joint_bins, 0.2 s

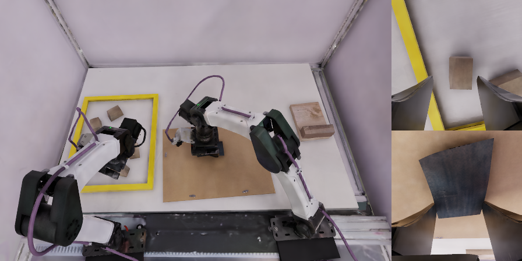R joints 43 131 104 -65 -1 -45, 310 -50 27, -3 -2 -100, 100 -3 -3, 65. L joints -17 86 52 -57 -40 -90, 244 320 76, 17 62 -77, 96 -28 -2, 62. Camera -98 30 856, 51 -1 -86, -7 -100 -3

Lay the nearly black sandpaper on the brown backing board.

128 127 127 129 128 128 71 128 128 128 129 129 129 182
